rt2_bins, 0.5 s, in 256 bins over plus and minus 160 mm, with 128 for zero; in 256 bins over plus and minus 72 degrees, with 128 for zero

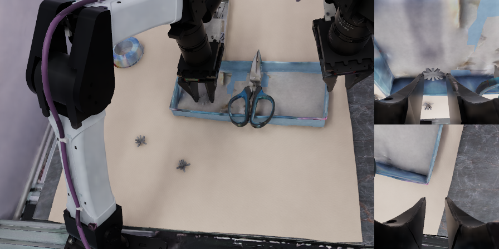R 345 -55 118, 25 13 -96, 26 -96 -6, 28. L 351 208 34, 3 0 -100, 1 -100 0, 28. Camera -82 -29 703, 45 32 -84, 24 -94 -23

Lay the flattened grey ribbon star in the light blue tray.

0 128 128 128 128 128 128 171 128 128 127 128 128 128 178
